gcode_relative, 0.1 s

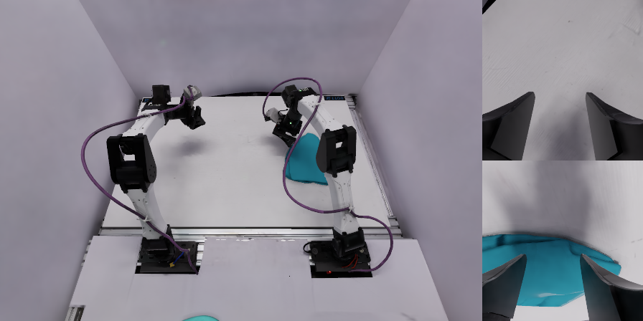R 463 -179 57, 5 16 -99, 92 -39 -2, 62. L 527 222 138, 54 -67 -52, -78 -62 -2, 61. Camera -123 25 859, 51 2 -86, 0 -100 -2

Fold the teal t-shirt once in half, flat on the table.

T1 G91 G1 X-2.5 Y-4.4 Z20.5 A2.7 B-1.7 C-2.4 S78.6
